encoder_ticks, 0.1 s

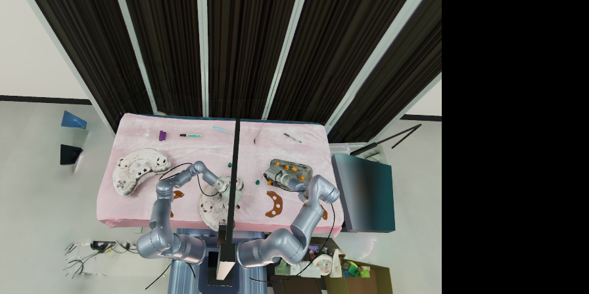R joints 58 -69 -15 -76 -85 36 12, 417 -267 60, -30 23 -93, 78 62 -10, 17, tips -18 97 114, -36 116 137, -40 79 98, -51 82 79, -68 78 74. L joints -68 -112 -55 -41 50 -63 117, 300 -39 49, 5 13 -99, -50 -86 -14, 97, tips -8 65 138, 4 153 140, 15 78 86, 28 81 72, 46 79 68. Camera -146 24 1382, 51 0 -86, 4 -100 3
2705,1262,1877,1178,1075,2459,2186,17,-18,97,114,-36,116,137,-40,79,98,-51,82,79,-68,78,74,1271,771,1418,1586,2614,1330,3384,97,-8,65,138,4,153,140,15,78,86,28,81,72,46,79,68

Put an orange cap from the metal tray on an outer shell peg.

2717,1278,1904,1087,1151,2445,2082,8,-19,97,114,-36,117,137,-40,79,98,-51,82,79,-68,78,74,1293,828,1424,1492,2615,1342,3327,103,-8,65,137,4,153,140,15,78,86,28,81,72,46,79,68
